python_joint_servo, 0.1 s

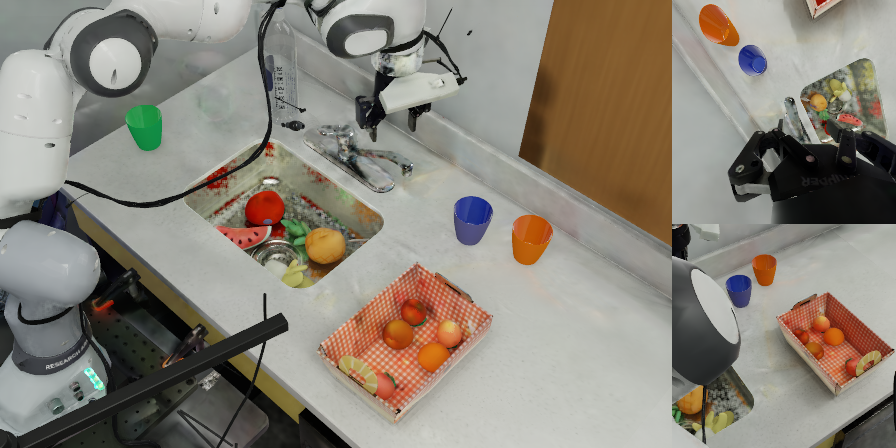R joints 21 34 -46 -87 27 112 -92, 668 -178 219, 2 -1 -100, -88 47 -2, 75. Camera -265 -872 1288, 49 44 -75, 67 -74 0
arm.servo_j([0.368, 0.595, -0.811, -1.525, 0.467, 1.950, -1.599])
arm.gripper.move(0.075)

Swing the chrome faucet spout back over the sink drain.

arm.servo_j([0.265, 0.712, -0.749, -1.375, 0.502, 1.897, -1.700])
